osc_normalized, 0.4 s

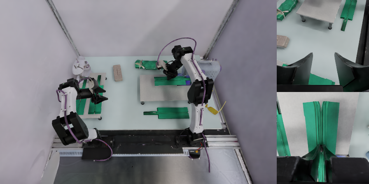R 404 -173 167, -2 48 -88, 100 2 -1, 8. L 248 245 212, 33 -88 -34, -94 -35 1, 54. Camera -183 19 958, 51 2 -86, 0 -100 -2

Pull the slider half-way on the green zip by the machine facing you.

[0.084, 0.058, -0.066, -0.001, 0.004, 0.001, 0.97, 0.006, -0.002, 0.005, -0.009, -0.015, -0.001, -0.24]
